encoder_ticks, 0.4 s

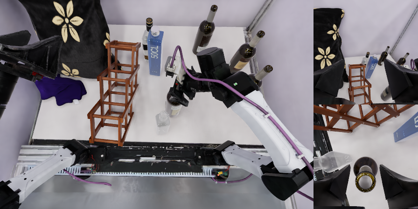R joints 30 71 70 -48 -30 -30, 227 -87 247, 23 73 -64, 96 -30 0, 66. L joints -33 47 89 -31 -16 -9, 208 219 547, 94 -29 19, -33 -92 21, 84. Camera -32 -23 830, 33 0 -94, 1 -100 0
2391,2851,2845,1505,1703,1705,66,1675,2579,3061,1697,1870,1942,84

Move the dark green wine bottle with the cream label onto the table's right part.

2391,2851,2844,1508,1704,1705,0,1675,2579,3061,1697,1870,1942,84
